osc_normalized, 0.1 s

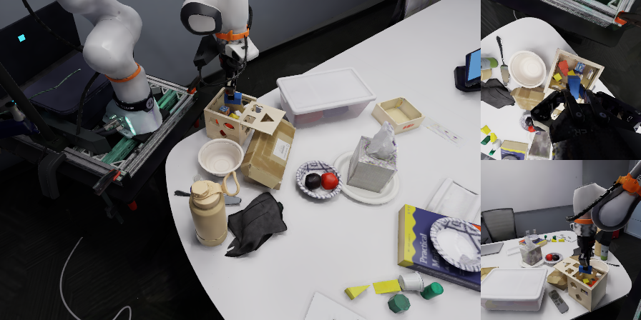R 302 138 185, -2 -1 -100, -30 95 -1, 28. Camera 662 -571 834, -26 56 -79, 91 42 0

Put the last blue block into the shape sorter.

[-0.035, -0.023, -0.039, -0.044, 0.055, -0.088, 1.00]
